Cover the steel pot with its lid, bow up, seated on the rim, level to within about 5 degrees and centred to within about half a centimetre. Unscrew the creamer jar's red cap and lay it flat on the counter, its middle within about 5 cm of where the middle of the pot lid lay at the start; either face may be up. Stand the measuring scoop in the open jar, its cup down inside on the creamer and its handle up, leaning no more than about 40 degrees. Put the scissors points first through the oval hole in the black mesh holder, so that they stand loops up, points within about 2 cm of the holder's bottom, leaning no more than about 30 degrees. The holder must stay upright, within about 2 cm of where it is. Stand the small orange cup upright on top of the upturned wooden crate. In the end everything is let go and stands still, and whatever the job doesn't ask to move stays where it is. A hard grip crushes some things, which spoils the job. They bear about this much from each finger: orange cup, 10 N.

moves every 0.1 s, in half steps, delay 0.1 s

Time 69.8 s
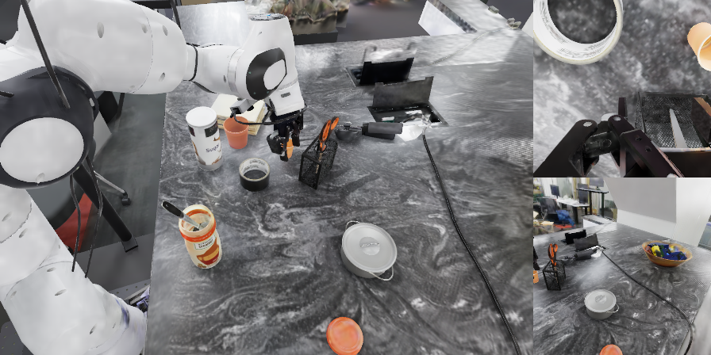C551 R517654397518598489552500585060e432551317

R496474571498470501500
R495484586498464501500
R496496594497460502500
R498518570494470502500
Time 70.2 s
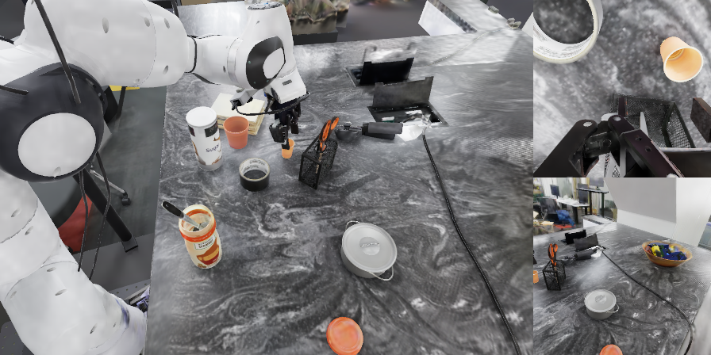C551 R517650407520598493540498592060e433552320

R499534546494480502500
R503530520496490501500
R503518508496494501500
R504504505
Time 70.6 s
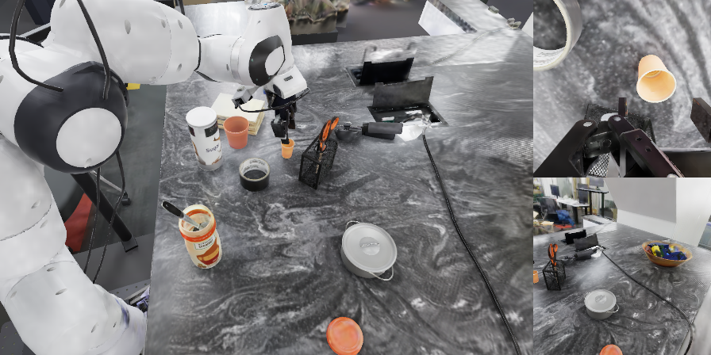C551 R517655414519598494531500595060e436555325

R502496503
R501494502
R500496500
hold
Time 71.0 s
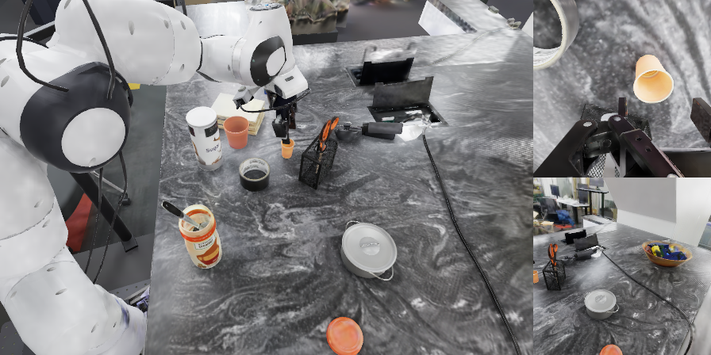C551 R517655414519598494530500595060e437556325

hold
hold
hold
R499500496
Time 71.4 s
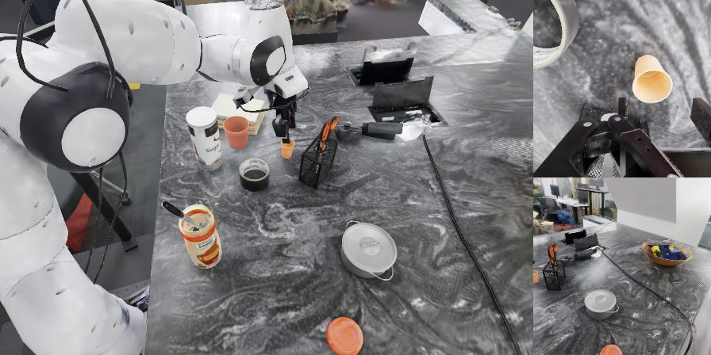C551 R517655415519598494530500596060e437556325

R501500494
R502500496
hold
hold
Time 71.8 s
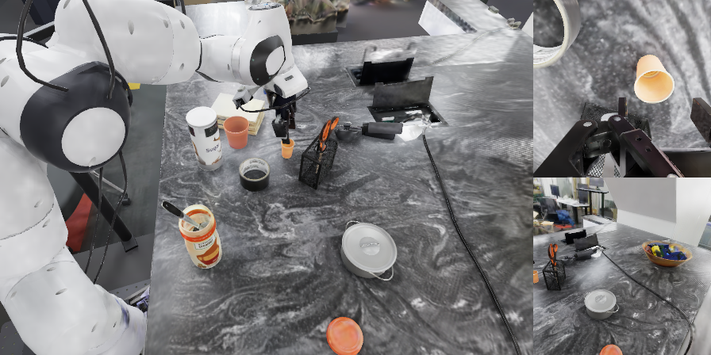C551 R517655414519598493529501596060e437556326

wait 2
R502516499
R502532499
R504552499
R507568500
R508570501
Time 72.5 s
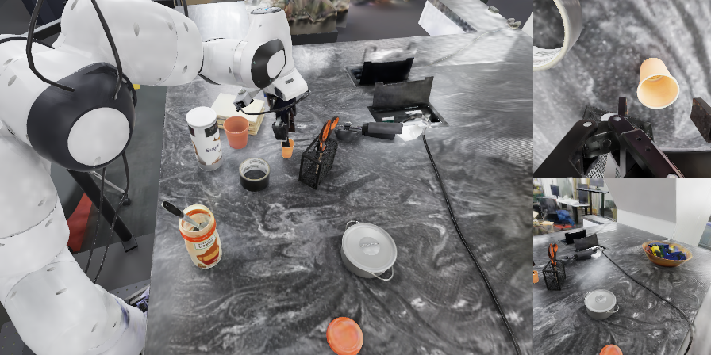C551 R517657414519598492529502596060e437556326

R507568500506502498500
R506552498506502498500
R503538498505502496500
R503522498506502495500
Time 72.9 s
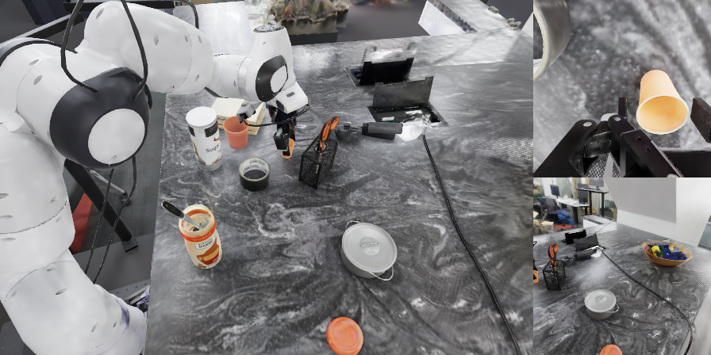C551 R518668414518598491529503596060e440559329

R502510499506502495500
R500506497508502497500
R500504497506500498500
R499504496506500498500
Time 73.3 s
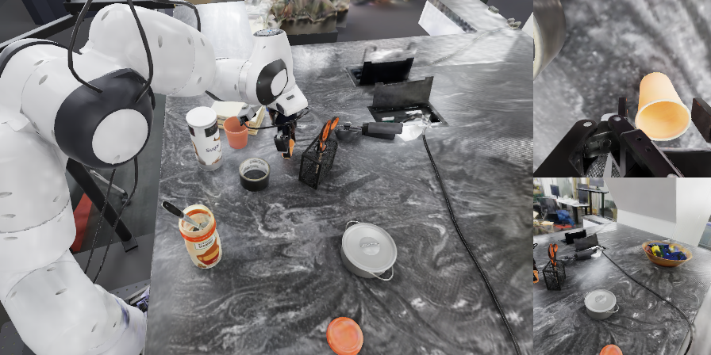C551 R518669414519598491529503596060e441560330

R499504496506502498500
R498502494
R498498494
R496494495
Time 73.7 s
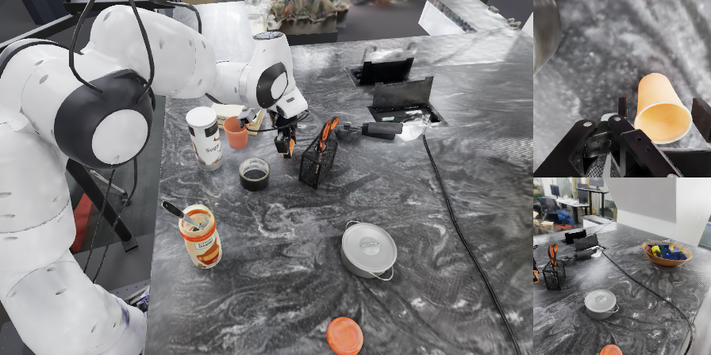C551 R519670414519598493529501596060e441559330

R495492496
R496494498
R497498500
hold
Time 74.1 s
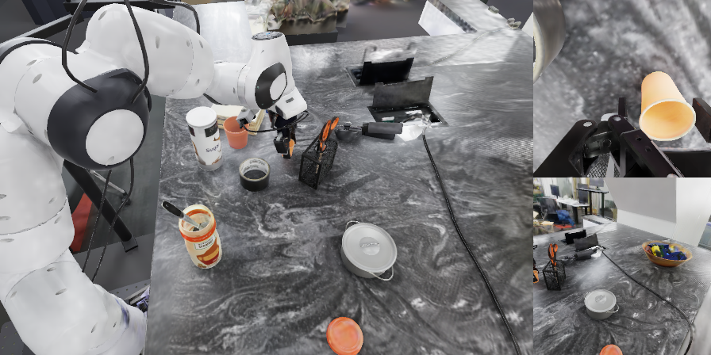C551 R519669414520598494530500595060e440559329

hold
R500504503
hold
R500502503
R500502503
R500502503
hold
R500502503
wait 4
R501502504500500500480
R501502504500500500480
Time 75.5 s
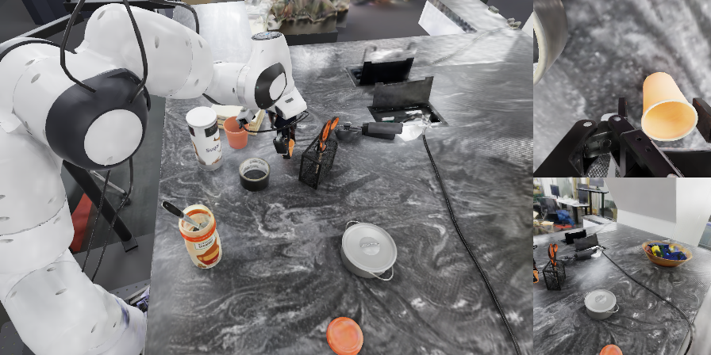C551 R518669413520598494530500595060e440559329

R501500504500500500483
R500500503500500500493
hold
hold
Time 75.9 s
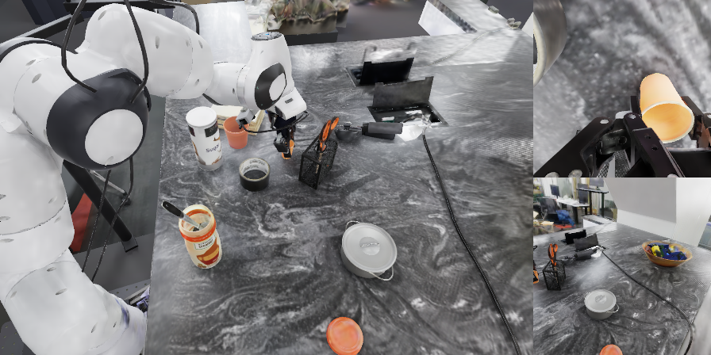C551 R518670413520598494530500595040e440559329

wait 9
R502494499
R502490499
R502476499
R500466497
R496454495
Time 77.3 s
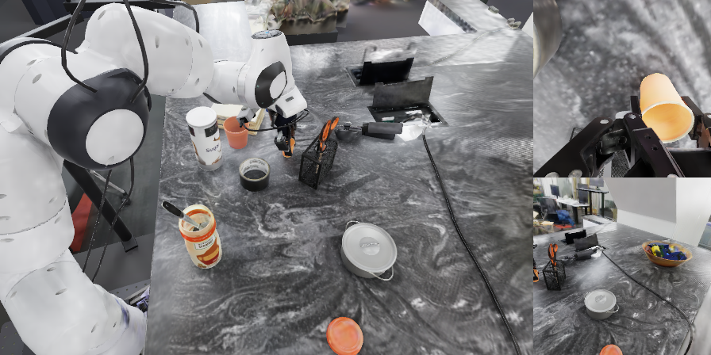C551 R519668415520598495530499595040e440559329

R493446490
R490448487
R488454484
R488468484495496504500
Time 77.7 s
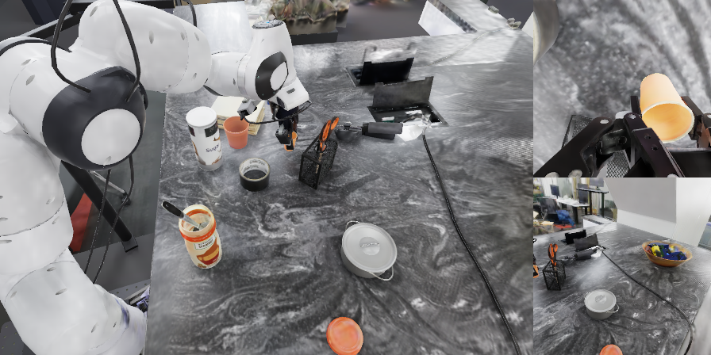C551 R520663416521598495531498595040e439558328

R488480484495496504500
R488488484495496504500
R488492484495496504500
R488492484495496504500
